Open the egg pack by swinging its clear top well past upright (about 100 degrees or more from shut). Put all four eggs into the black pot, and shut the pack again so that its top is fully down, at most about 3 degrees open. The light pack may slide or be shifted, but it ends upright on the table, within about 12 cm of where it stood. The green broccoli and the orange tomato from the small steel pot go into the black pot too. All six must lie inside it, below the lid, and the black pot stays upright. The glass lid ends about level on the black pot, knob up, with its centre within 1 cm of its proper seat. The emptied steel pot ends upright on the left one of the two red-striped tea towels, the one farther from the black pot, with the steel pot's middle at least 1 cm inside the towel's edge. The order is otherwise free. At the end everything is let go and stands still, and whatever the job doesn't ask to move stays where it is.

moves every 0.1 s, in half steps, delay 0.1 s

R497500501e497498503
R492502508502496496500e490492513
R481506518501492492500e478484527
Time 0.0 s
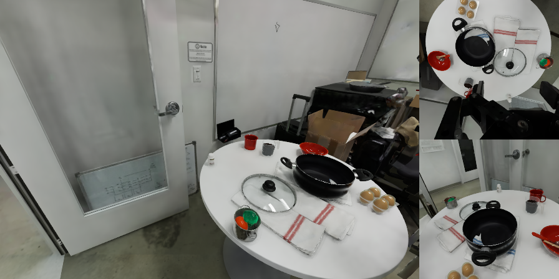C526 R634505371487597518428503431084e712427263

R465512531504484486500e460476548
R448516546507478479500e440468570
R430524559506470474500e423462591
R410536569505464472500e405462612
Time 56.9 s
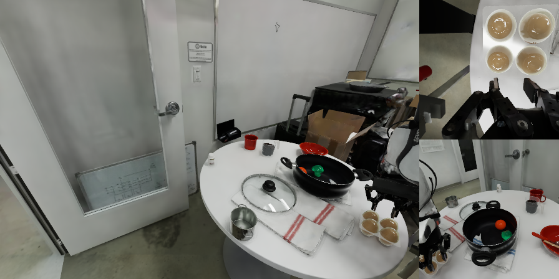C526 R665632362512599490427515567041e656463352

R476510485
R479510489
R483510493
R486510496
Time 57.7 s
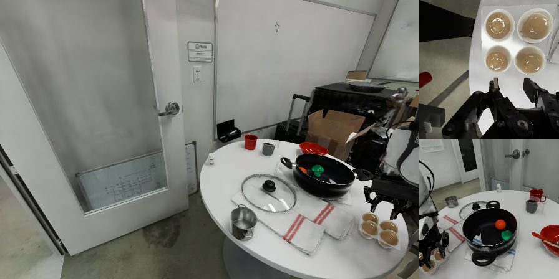C526 R662633361511599490428515568041e655464351

R496508498
R499506502
R500504504
R500504506
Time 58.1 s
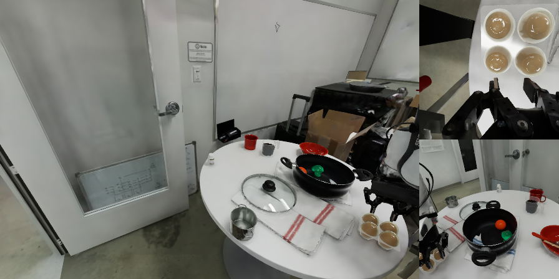C526 R662633360511599490428515568041e654464351

R500502506
hold
hold
hold
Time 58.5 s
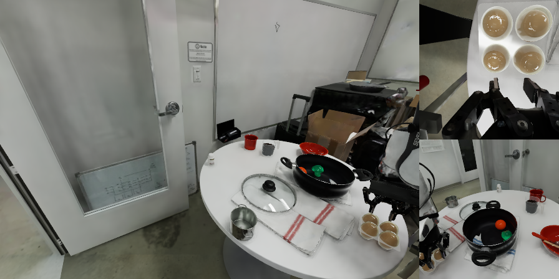C526 R662634361511599490429514569041e655464352

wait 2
R503478499499504502500
R506458502499510502500
R506440496499526502500
R506426485500540500500
R504432476501548498540
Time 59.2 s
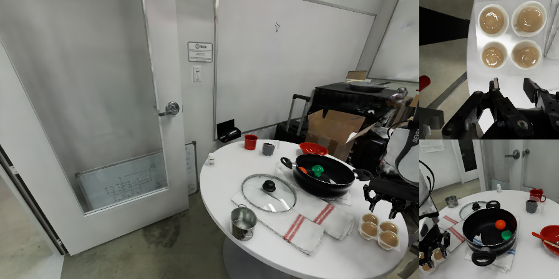C526 R663630362509599491438513577043e657461351

R502446470503552497540
R501460468503554497540
R502472468506556496532
R505480472509556495523
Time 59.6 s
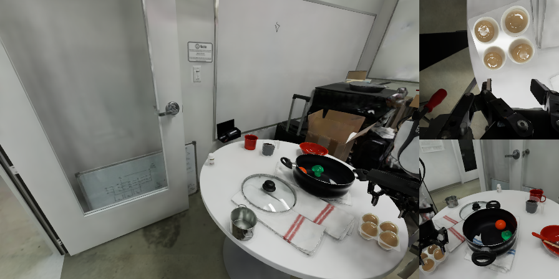C526 R663626359508599490458512590070e658457349

R508482475509556495515
R511486474510556496506
R510488476510552496500
R510490482509540495500
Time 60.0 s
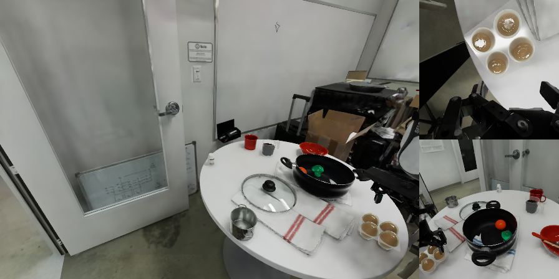C526 R663625355508599492484509598085e658457349

R510494482507538494500
R510498482507540494500
R507498483509534495500
R509498484508532497500
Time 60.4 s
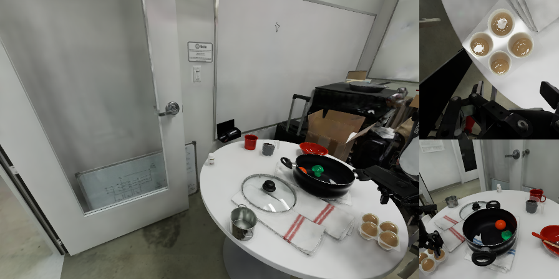C526 R664625353509599494503506600085e659457349

R509500484506532496500
R509498489503524497500
R508498492503514497500
R503496497503508497500
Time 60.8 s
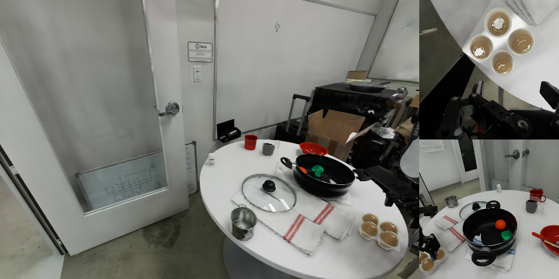C526 R665625352510599494515505599085e659458350

R503496497
R503496497
R503496499
R503496497
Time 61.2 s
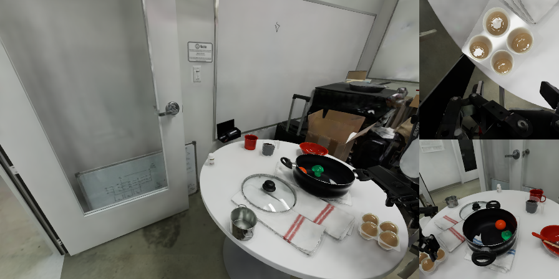C526 R665625352510599494517504598085e659459350

R502496496
R502496496
hold
hold
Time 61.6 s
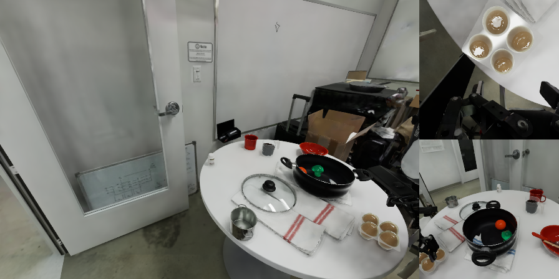C526 R665625351510599495517503598085e659459350

hold
hold
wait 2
R508526497
R515556491
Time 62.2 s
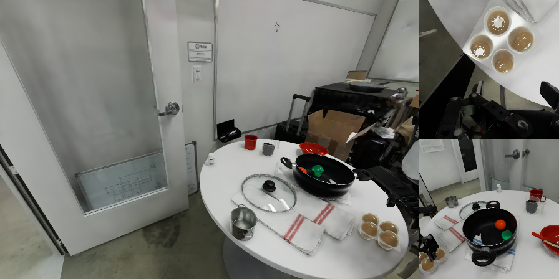C526 R665625351511599495517503598085e659460351

R514558488
R509574489
R500580496
R486572507
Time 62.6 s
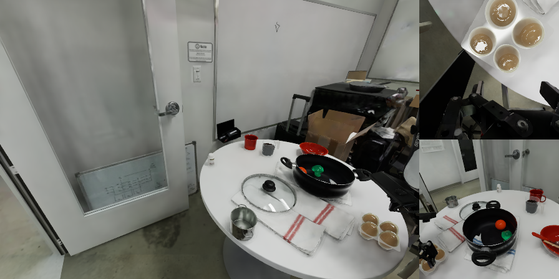C526 R668631349512599496517502599085e659466355

R479562515
R476532516
R478506517
R481488514
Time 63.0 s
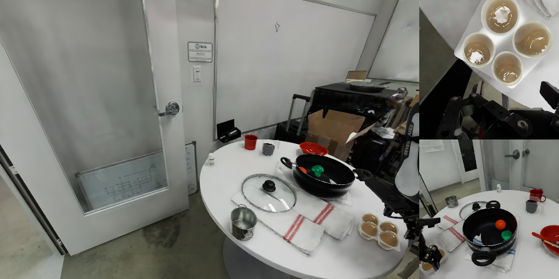C526 R666636351512599496518502598085e659472358

R482476512
R480468511
R480462511
R482458512495498502500
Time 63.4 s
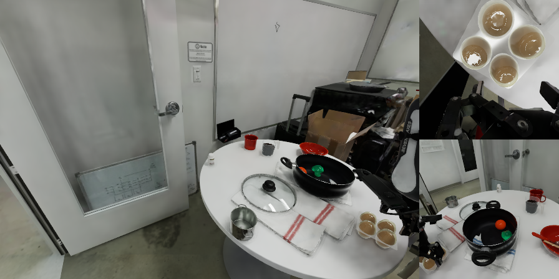C526 R663633353511599497518501598085e657468355

R485456511495496502500
R486458512495496502500
R486458512495496502500
R486460514
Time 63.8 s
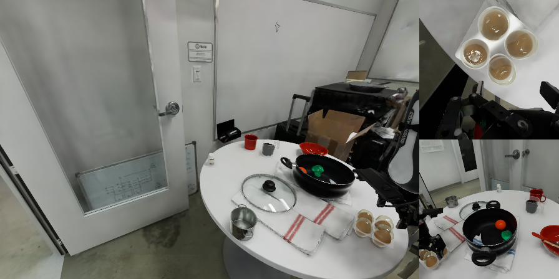C526 R661628355510599497518501598085e655462350

R483462515
R482464516
R480464517
R483470515
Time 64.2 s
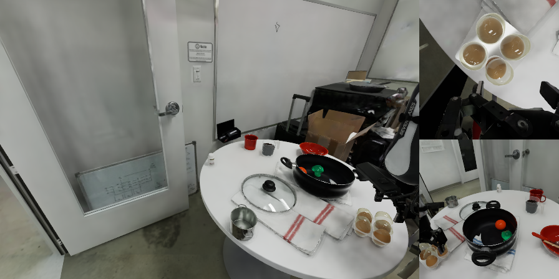C526 R658624358511599497517501599085e652457344

R486476514
R491484507
R497492503
R499496502
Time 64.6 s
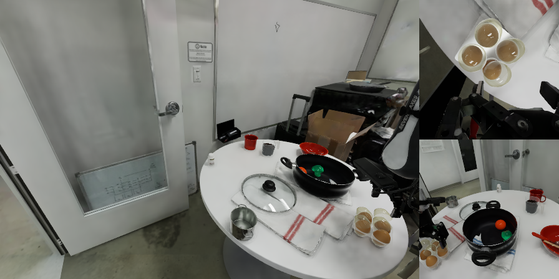C526 R656621359511599497516501599085e650454340

hold
hold
hold
hold
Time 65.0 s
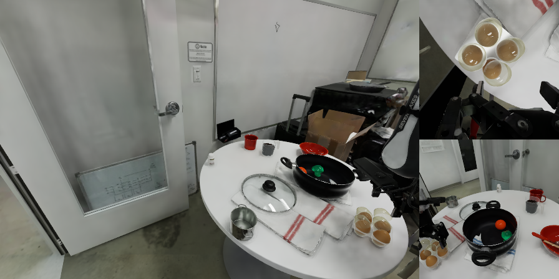C526 R657621359511599496517502599085e650454340

R497498503
hold
hold
hold
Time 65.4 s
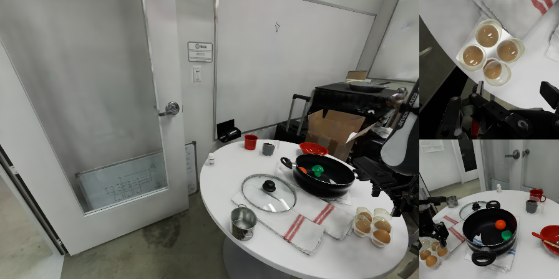C526 R656621359510599495517503598085e650453339

hold
hold
R511510489505502504500
R520520478510504508500
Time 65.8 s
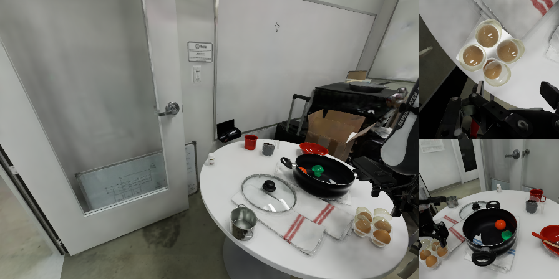C526 R656621359509599495516503599085e653454342

R529532471512506512500
R538544466512508512500
R525556478509506510500
R504562486506504507500
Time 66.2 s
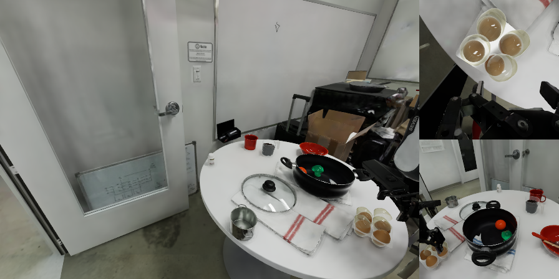C526 R663626356505600500519499598085e664461354

R476542501504502506500
R454518516505502504500
R448492526507500505500e467488480
R452474527507500503500
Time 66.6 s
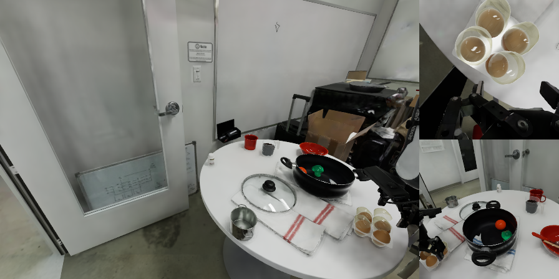C526 R660629357504600501519498598085e666465357

R455462524508500501500
R458452528509500499500
R451446540512500498500
R442444550515500495500
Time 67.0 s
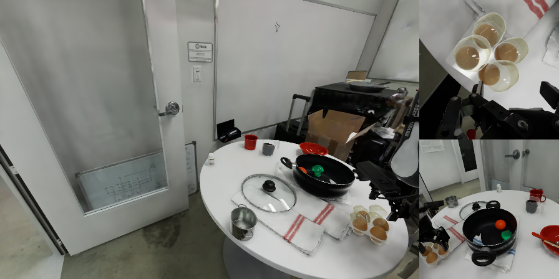C526 R655624362504600505516494599085e660461352

R448456541514502497500
R444468541513500499500
R449480539512500498500
R458490543510502498500
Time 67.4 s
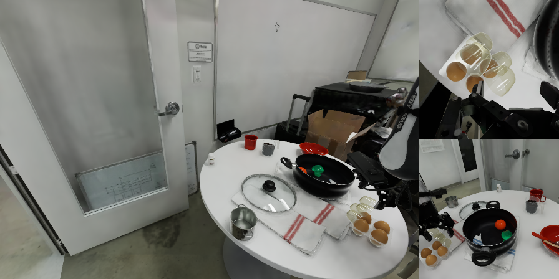C526 R647618369505599513514487598085e651456342

R471496533508502497500
R473500528
R477506523
R481508525
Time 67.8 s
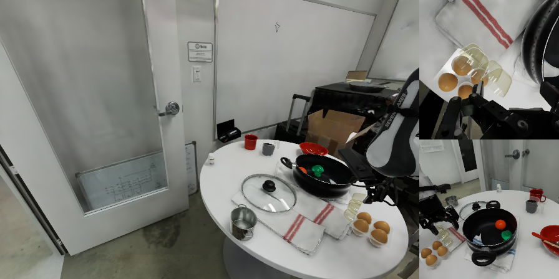C526 R642618373506599516514483598085e645455337

R483510521
R486512518
R489514515
R491516516
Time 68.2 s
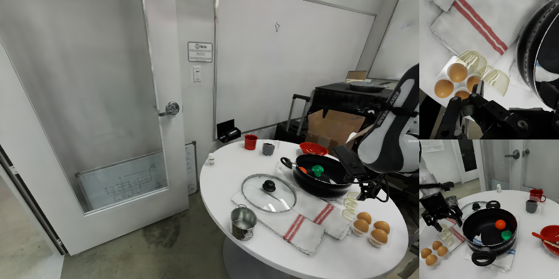C526 R638617377506599516514484598085e642455334

R492518514
R495518513
R497516507
R503516503
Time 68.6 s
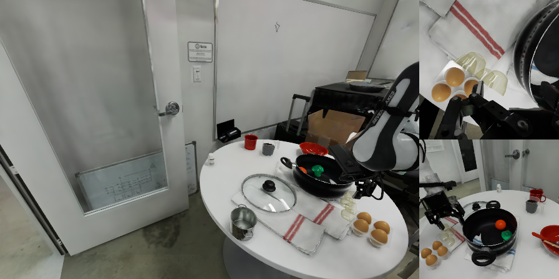C526 R637617378506599516514484598085e641456333

R504516502
R506514500
R506514500
R504512500
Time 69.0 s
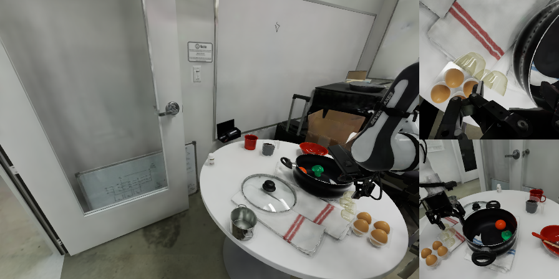C526 R637618378506599516514484598085e640457333

R504510502
R501506503
hold
hold
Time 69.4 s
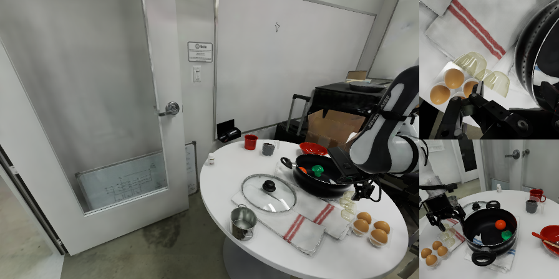C526 R637620378507599515515484598085e639458333

R501496503
R502496501
R502496501
R502496501
hold
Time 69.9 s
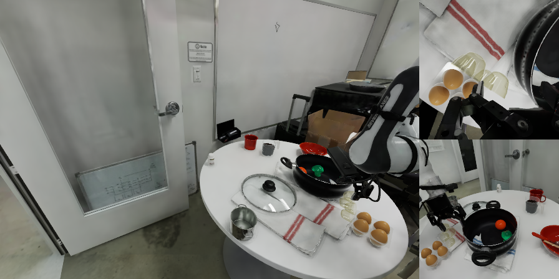C526 R637620379507598516515483597085e639458333

R501498498
R502498496
R502498496
R502498496
R502498496
R500498496
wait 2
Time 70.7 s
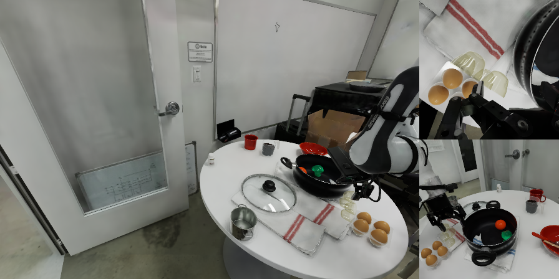C526 R638620378507598516514483597085e640458335

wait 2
R516500477
R537502453
R547504444
R559504438
R560506439
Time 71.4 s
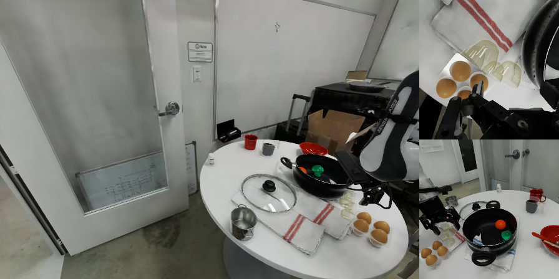C526 R644620370508598517514482597085e646458340

R558508435
R548514431491502507467
R536520435485502509467
R526522444483502510470
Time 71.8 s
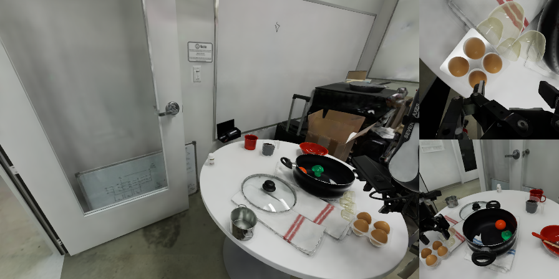C526 R652620362507599514513485598072e653459347

R519520456485504509479e543510533
R510518465488504508489e533510525
R505518467488504508500
R503516473491504507500
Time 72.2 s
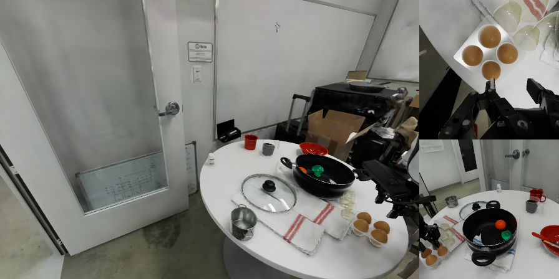C526 R656622356505600509513491599052e659459351

R500516474489504506500
R499518476488504508500
R497518475485504509500
R497520475485504509500e529508519
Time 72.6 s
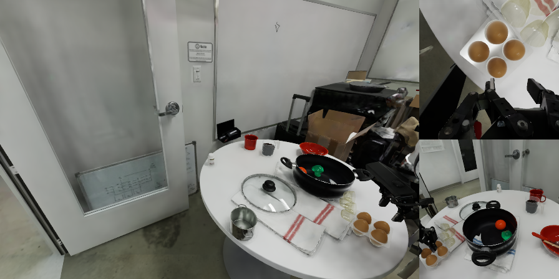C526 R657622354503600505513495599052e662460352

R496518479486504507500e522506514
R496514483489504506500
R496514488492504503500
R496512490492504503500
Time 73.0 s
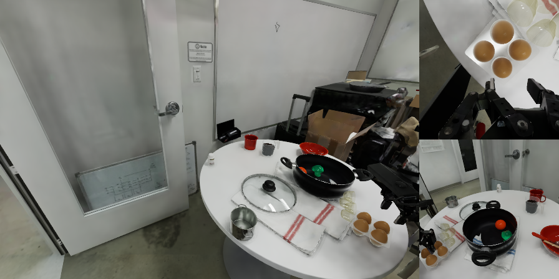C526 R657623352501600503513497599052e664460353

R495512491492504503500
R495512491492504503500
R498510495495504502500
R500508500
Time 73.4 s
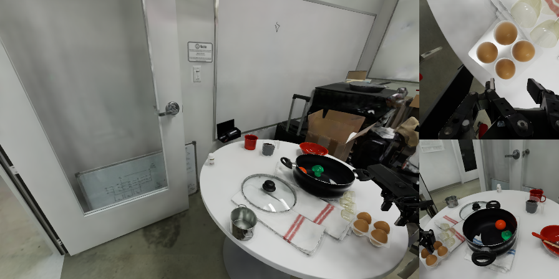C526 R657624351500600500514500599052e664460354

R501506503
R498506504
R498504504
R497502503
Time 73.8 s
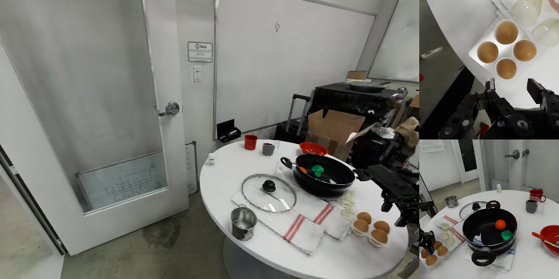C526 R657624351500600500515500599052e665460354

hold
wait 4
R498516499
R496530500
R495538502
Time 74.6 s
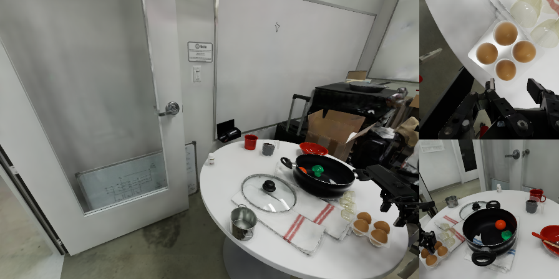C526 R656626351500600499515501599052e665462355

R497542503
R496538505
R497532507
R497522507
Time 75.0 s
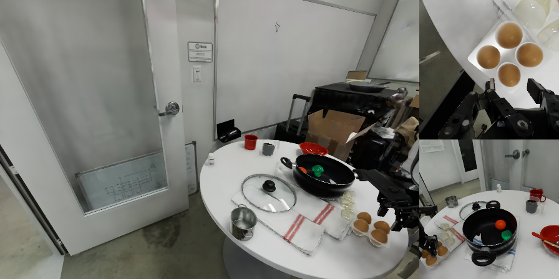C526 R656631351500600497516503599052e664467358

R499518508506498500500
R500518506507498499500
R502518505505498498500e483524504
R502518505
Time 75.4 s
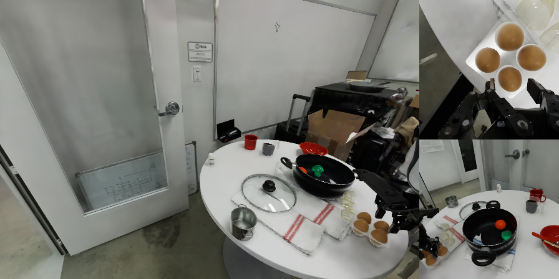C526 R655633351500600498516502599052e663470359

R501514507
R500508504
R498504504
R498500504
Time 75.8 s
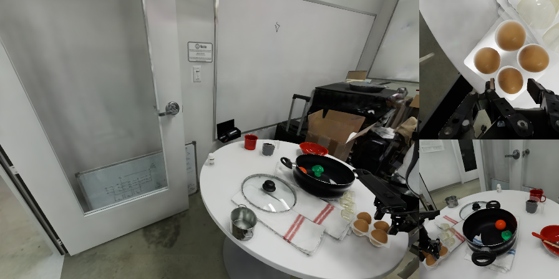C526 R656635351500600497515503599052e663471359

R498500504
R498500504
R499500502504498500460
R502500501504500502460
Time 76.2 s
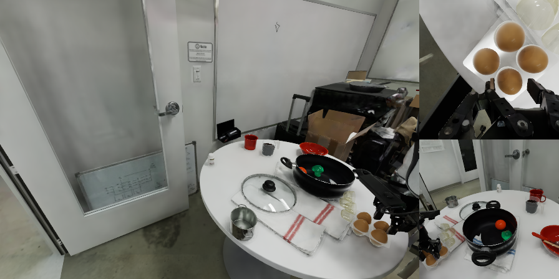C526 R655635351500600499515501599049e662472359

R502500501502500501460
R503498499500500500462e498498499
R503498499500500500464
R503498499500500500464
